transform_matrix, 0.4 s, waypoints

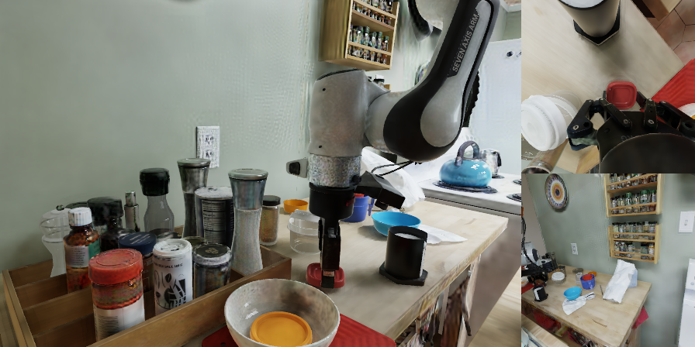R 347 342 15, 0 -2 -100, -64 77 -1, 69. Camera 42 780 292, 73 -66 -19, -66 -75 3
matrix: -0.771 -0.637 0.000 0.347 -0.636 0.771 -0.017 0.342 0.011 -0.013 -1.000 0.015; gripper: 0.069

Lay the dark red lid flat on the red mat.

matrix: -0.771 -0.637 -0.004 0.349 -0.637 0.771 -0.001 0.350 0.003 0.002 -1.000 0.007; gripper: 0.029
